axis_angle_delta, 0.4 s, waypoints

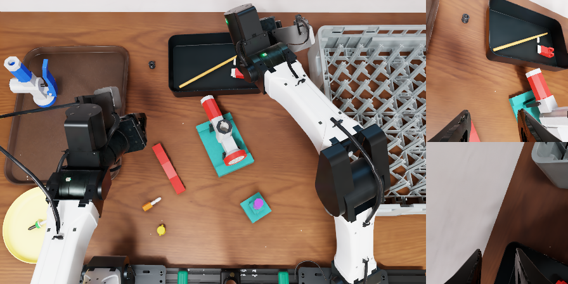R 551 -102 201, 76 -39 -52, -64 -35 -68, 24. L 327 209 199, 74 -24 -63, 5 -91 41, 34. Camera 29 38 898, 34 1 -94, 1 -100 0

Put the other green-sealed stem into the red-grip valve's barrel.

right position: 0.0 0.0 0.0; rotation: -0.44 0.73 -0.52 0.1; gripper: 2.4
left position: -1.3 6.9 -2.0; rotation: -0.22 0.28 0.93 32.4; gripper: 3.4
